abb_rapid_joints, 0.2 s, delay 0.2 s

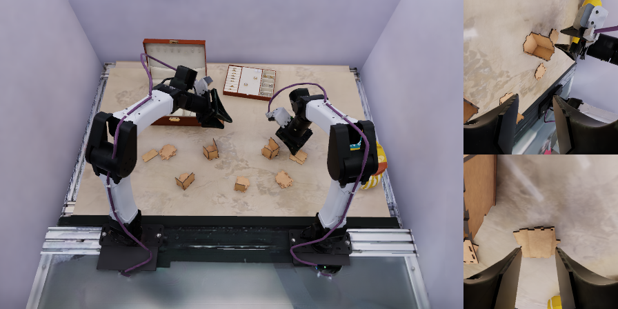R joints 12 108 75 -52 -5 -40, 330 -244 38, 6 10 -99, 79 -61 -1, 39. L joints -22 108 81 -26 41 -43, 361 20 148, 17 -78 -61, 5 -61 79, 41. Camera -193 -7 960, 47 0 -88, 3 -100 2
T_ROB_R: MoveAbsJ [11.5,108.1,74.9,-51.5,-4.7,-40.4], vmax, fine, tool0;
T_ROB_R: g_MoveTo 39.3;
T_ROB_L: MoveAbsJ [-22.4,108.4,81.4,-26.3,41.0,-43.5], vmax, fine, tool0;
T_ROB_L: g_MoveTo 40.7;

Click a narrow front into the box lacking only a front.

T_ROB_R: MoveAbsJ [11.4,108.7,72.1,-46.8,-4.8,-39.5], vmax, fine, tool0;
T_ROB_R: g_MoveTo 39.6;
T_ROB_L: g_MoveTo 41.1;
